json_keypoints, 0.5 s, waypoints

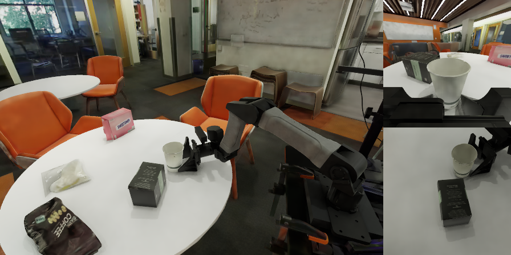R 523 -151 16, 81 59 -6, 59 -81 0, 74. Camera 224 456 573, 31 -82 -49, -94 -35 -3
{"arm": {"points": [426.2, -221.5, 23.7, 495.5, -113.0, 15.9, 550.7, -189.1, 16.0]}}

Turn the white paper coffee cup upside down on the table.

{"arm": {"points": [439.3, -213.5, 24.6, 512.7, -108.0, 15.6, 564.8, -185.9, 15.3]}}
